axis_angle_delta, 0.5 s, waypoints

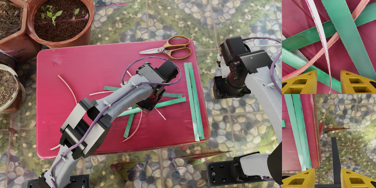R 249 -272 133, -1 0 -100, 0 -100 0, 26. L 272 -25 21, -1 1 -100, 74 -67 -1, 24. Camera 0 27 1013, 30 -3 -95, -9 -100 0

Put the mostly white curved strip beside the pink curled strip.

right position: 0.0 0.0 0.0; rotation: -0.14 0.99 0.01 0.1; gripper: 2.7
left position: 0.1 -0.1 -0.3; rotation: -0.78 -0.62 -0.04 0.5; gripper: 2.4
